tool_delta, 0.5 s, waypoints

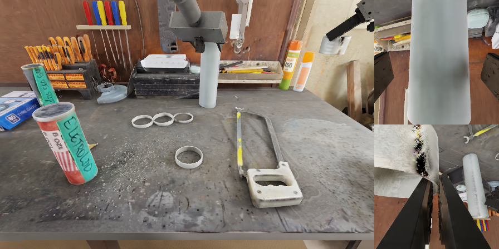R 427 49 579, -43 70 56, -79 1 -62, 4. L 74 93 677, 33 50 80, -92 0 38, 78. Base. Head 0 32. Camera 342, 0 53 85, 100 0 0

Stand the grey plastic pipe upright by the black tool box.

R500500500500500500496 L672456437509530501500 E500499
